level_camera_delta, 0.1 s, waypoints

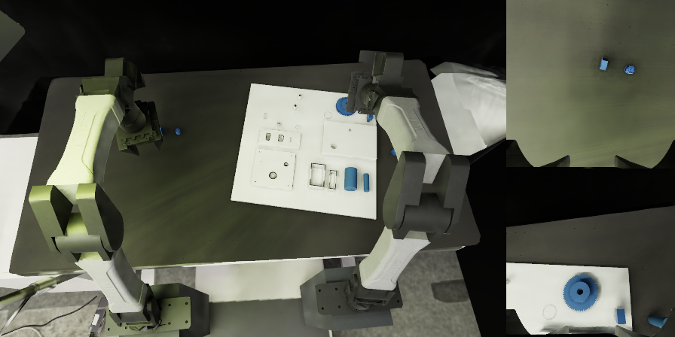R 281 788 518, 6 75 66, 100 0 -9, 53. L -273 757 378, -5 98 20, 97 -1 26, 51. Camera 877, -1 92 40, 100 1 0

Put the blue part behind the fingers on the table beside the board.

R486514515498496500501 L500500500501501500499
